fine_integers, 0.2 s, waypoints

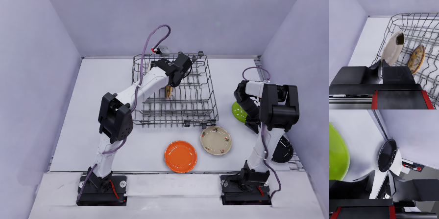R 233 -430 51, -41 -70 -58, -42 -42 80, 46. L 435 107 206, 70 55 -46, 41 -83 -37, 5. Camera -117 47 858, 50 -1 -86, -1 -100 1
23257,-43040,5117,20774,-7302,-2176,4566,43488,10737,20598,-22869,-2675,-11875,533

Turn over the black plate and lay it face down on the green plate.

23703,-43044,4163,20857,-7287,-1963,2570,43812,10933,20182,-22234,-3140,-11831,0
